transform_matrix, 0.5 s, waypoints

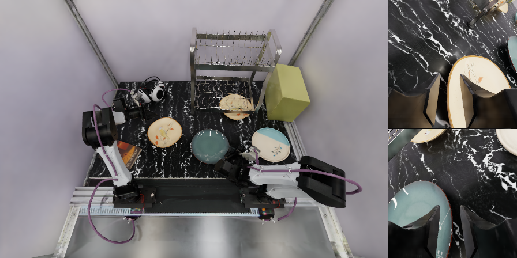R 217 -184 66, 92 -26 -29, -37 -79 -49, 30. L 448 254 64, 48 -84 -25, -65 -54 54, 31. Camera -119 10 853, 51 1 -86, 0 -100 -1
right matrix: 0.103 -0.374 0.922 0.217 -0.564 -0.785 -0.256 -0.184 0.819 -0.493 -0.292 0.066; gripper: 0.030
left matrix: 0.587 -0.650 0.482 0.448 0.093 -0.537 -0.838 0.254 0.804 0.537 -0.255 0.064; gripper: 0.031

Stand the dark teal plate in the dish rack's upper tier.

right matrix: 0.047 -0.362 0.931 0.223 -0.568 -0.776 -0.273 -0.178 0.822 -0.516 -0.242 0.064
left matrix: 0.584 -0.679 0.446 0.445 0.090 -0.492 -0.866 0.249 0.807 0.546 -0.226 0.065; gripper: 0.030
